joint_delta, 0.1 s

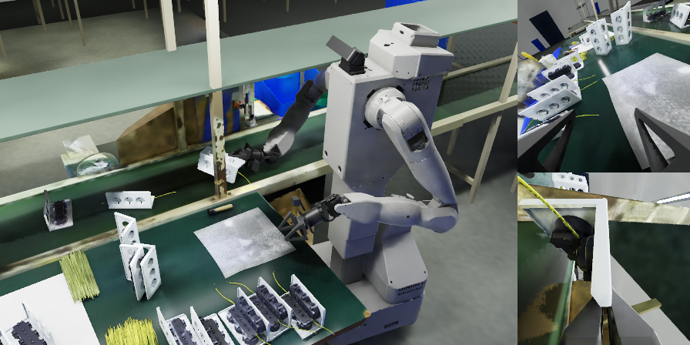R joints 19 -59 25 114 40 -28 -41, 479 -305 137, 95 13 28, -28 -1 96, 4. L joints -29 17 -1 -134 -5 37 0, 445 242 126, 93 -1 -37, -14 -94 -31, 90. Camera 977 1434 1281, -28 -78 -56, -94 34 0

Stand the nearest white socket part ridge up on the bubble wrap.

R621572545658469421521496 L498500499501499497499499
